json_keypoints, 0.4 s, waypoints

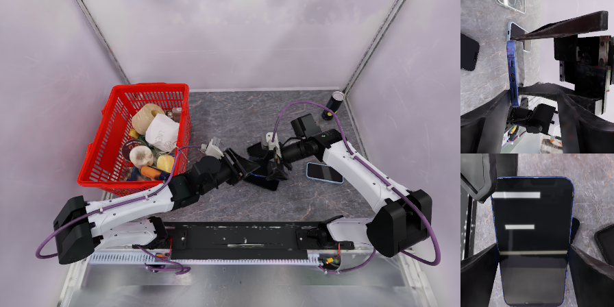R 216 -91 172, -6 82 -57, 100 3 -5, 72. L 195 -33 216, 62 -72 -32, 1 -40 91, 48. Camera -109 17 851, 49 3 -87, 1 -100 -3
{"right": {"points": [222.2, -189.4, 240.6, 169.9, -92.8, 173.9, 261.3, -89.9, 169.3]}, "left": {"points": [120.8, 53.1, 254.8, 195.5, -46.5, 247.4, 195.1, -19.0, 185.4]}}

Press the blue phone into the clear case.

{"right": {"points": [243.1, -229.9, 224.8, 214.5, -136.1, 151.1, 265.1, -135.3, 149.9]}, "left": {"points": [98.4, 82.7, 242.8, 171.0, -18.5, 236.8, 171.6, 8.4, 174.6]}}
